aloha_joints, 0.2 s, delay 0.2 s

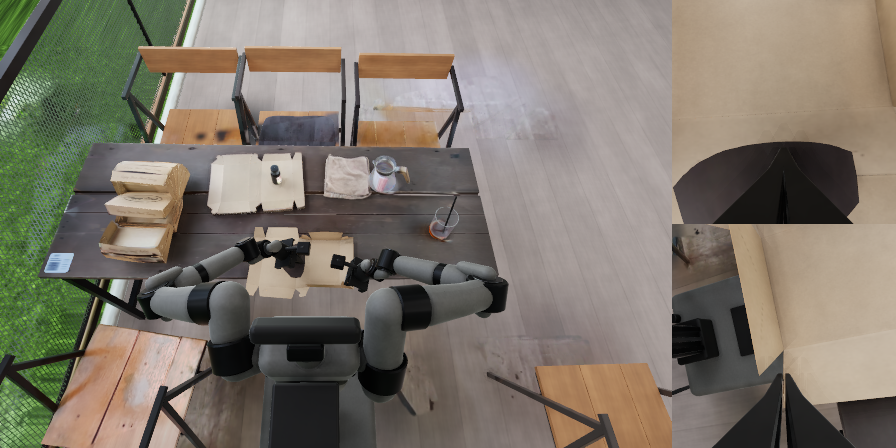R joints -50 64 -84 -120 32 32 -25, 275 -102 43, -5 46 -89, 96 -23 -17, 2. L joints -29 53 -59 -109 4 16 -46, 363 61 15, -5 -57 -82, -100 10 -1, 0. Camera -126 -35 1210, 47 -2 -88, -1 -100 2
[-0.514, 0.932, -1.023, -1.896, 0.075, 0.282, -0.809, 0.00, -0.869, 1.113, -1.466, -2.090, 0.567, 0.551, -0.431, 0.02]

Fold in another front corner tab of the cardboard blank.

[-0.514, 0.932, -1.023, -1.896, 0.075, 0.282, -0.809, 0.00, -0.866, 1.104, -1.454, -2.079, 0.591, 0.566, -0.453, 0.38]
